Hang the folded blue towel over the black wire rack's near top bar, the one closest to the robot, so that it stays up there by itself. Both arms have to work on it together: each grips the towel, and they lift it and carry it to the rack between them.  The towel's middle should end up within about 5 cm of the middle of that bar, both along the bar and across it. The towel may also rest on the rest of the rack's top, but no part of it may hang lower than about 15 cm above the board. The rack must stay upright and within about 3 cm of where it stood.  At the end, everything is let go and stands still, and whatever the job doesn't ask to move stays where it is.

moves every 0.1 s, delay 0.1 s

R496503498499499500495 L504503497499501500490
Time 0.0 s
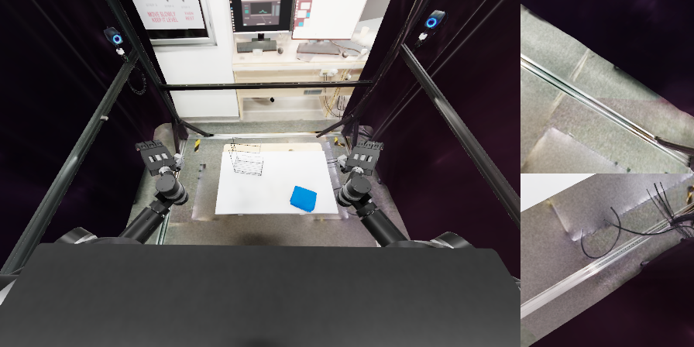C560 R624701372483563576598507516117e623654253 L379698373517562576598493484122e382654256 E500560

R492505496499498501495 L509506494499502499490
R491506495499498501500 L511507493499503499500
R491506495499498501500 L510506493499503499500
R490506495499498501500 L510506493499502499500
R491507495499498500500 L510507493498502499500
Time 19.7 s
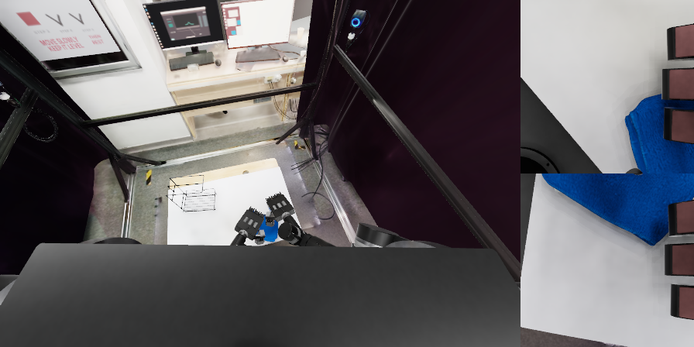C559 R515764326424565500547555569051e571647253 L488764304575565489537444426050e420650239 E500560

R500504501 L500502500
R500504500 L499504500
R500503500 L500504500
R500503500 L501502501
R500503500 L500503500
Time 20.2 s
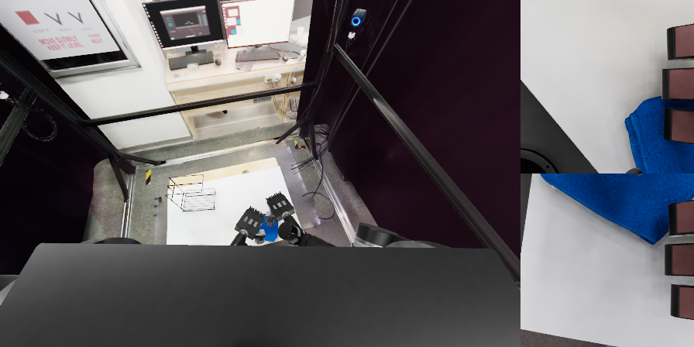C560 R521763327424565499547554570051e578646254 L494763304575565489538444426050e427649238 E500560

R500503500 L500503500
R500503500 L500503500
R500503500 L500503500
R500503500 L500503500
R499503500 L500503500
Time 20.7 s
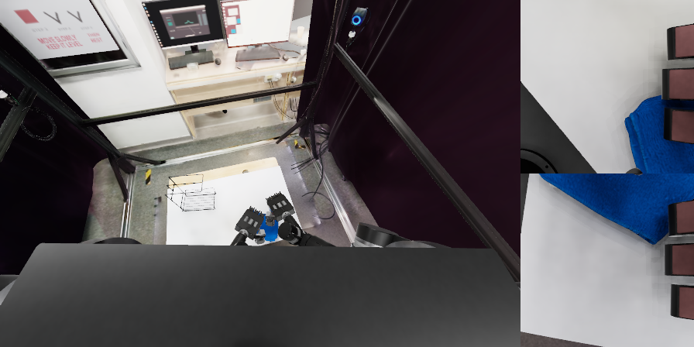C559 R519756324424565500547554569051e575640251 L492757302575565489537444426050e425642237 E500560

R500503500 L500503500
R500503500 L499503500
R500502500
hold
hold
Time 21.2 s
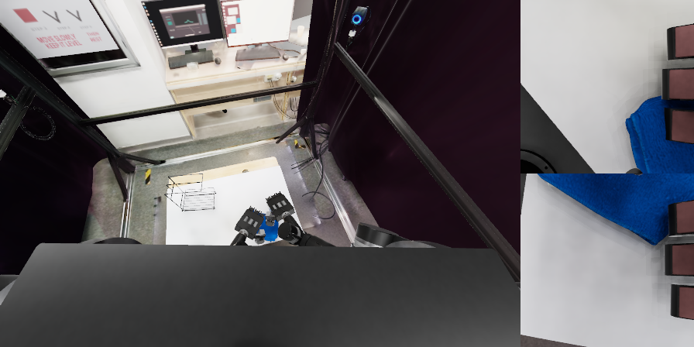C559 R519756324424565500547554569051e575640251 L492756302575565489537444426050e425643237 E500560

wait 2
R500501500 L501501500500501499500
R499502500 L501502500
R499503501 L499502500
R500503501 L500503499
R500502500 L500503499
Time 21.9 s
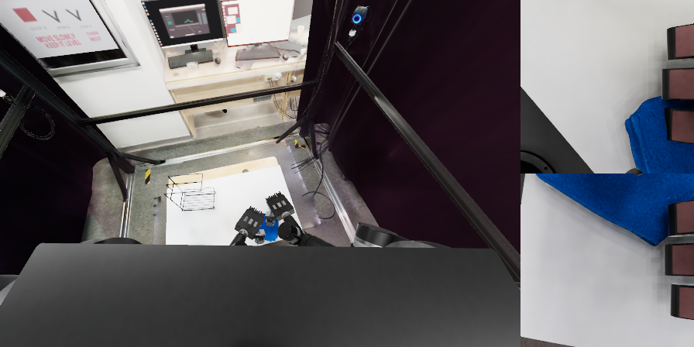C559 R519756324424565500547554569051e575639251 L492756302575565488537444426050e424643236 E500560

R500502500 L501502500
R500503500 L501502500
R500503500 L501502500
R500503500 L500503499
R500503500 L501502500
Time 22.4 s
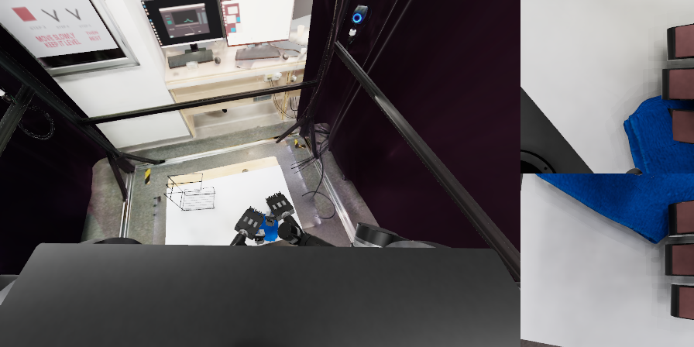C559 R520760328424565500547554570051e576643255 L493760306575565489537444426050e425647240 E500560

R500502500 L501503500
R500500500 L500500500
L500500500
hold
L501500500
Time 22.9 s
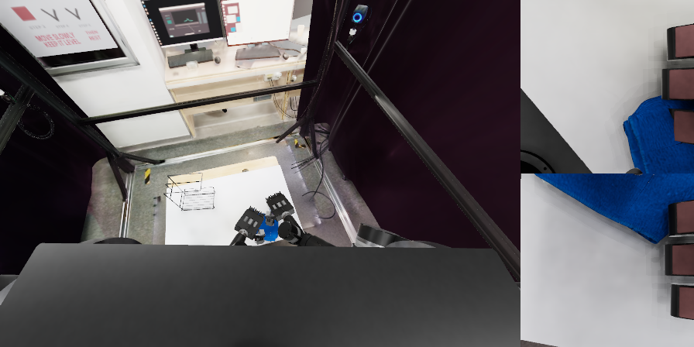C559 R520760328424565500547554570051e577644255 L493760306575565489537444426050e425647239 E500560

hold
hold
hold
hold
hold
